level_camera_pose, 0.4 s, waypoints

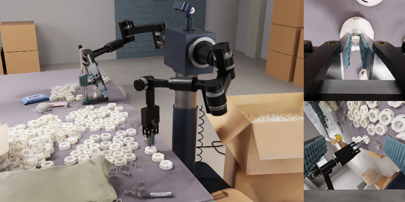R -280 617 1836, 38 53 -76, 18 77 62, 80. L -6 821 1591, 1 100 0, -76 1 -65, 12. Camera 873, 0 34 94, 100 0 0
R430654709538553424518577562080 L499705648501600500424501435012

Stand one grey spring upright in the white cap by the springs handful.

R430654709538553424518577562082 L498706647501600499425500434012
